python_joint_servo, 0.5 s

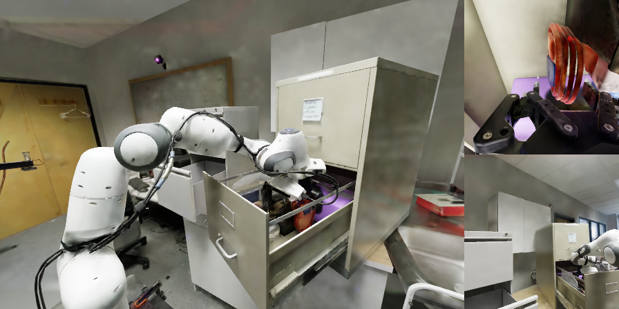R joints -8 17 -29 -100 16 136 -15, 605 -398 253, 34 -16 -93, 48 88 3, 65. Camera -86 -492 638, 81 53 -24, 54 -84 -5
arm.servo_j([-0.144, 0.290, -0.500, -1.751, 0.277, 2.378, -0.256])
arm.gripper.move(0.065)

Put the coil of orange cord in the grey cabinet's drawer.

arm.servo_j([-0.145, 0.291, -0.500, -1.749, 0.277, 2.378, -0.256])
arm.gripper.move(0.021)
